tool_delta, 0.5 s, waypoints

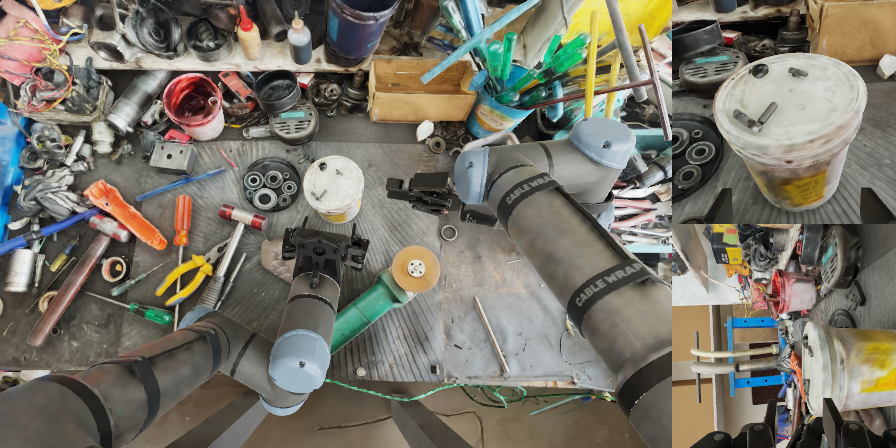R 99 644 235, -96 19 23, 18 98 -6, 35. L -12 726 196, 12 60 79, 99 0 -16, 88. Camera 793, 0 97 26, 100 0 0

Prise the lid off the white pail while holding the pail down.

R502529520509500500499 L508499545500500500500
